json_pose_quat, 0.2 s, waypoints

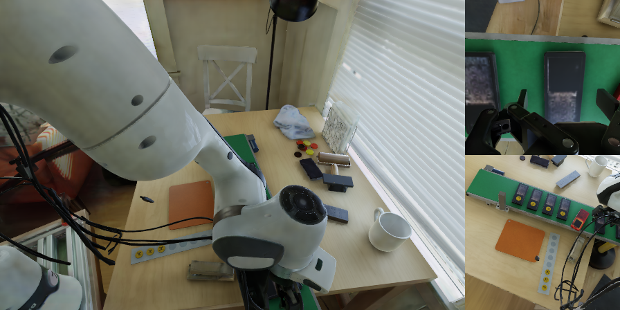R 483 -246 61, -1 0 -100, 29 96 -1, 88. Camera 303 -359 679, 38 63 -68, 85 -53 -2
{"arm": {"position": [0.483, -0.246, 0.061], "rotation": [0.003, -0.147, -0.989, 0.003], "gripper": 0.088}}

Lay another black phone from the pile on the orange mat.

{"arm": {"position": [0.492, -0.245, 0.055], "rotation": [0.000, -0.147, -0.989, 0.001], "gripper": 0.089}}
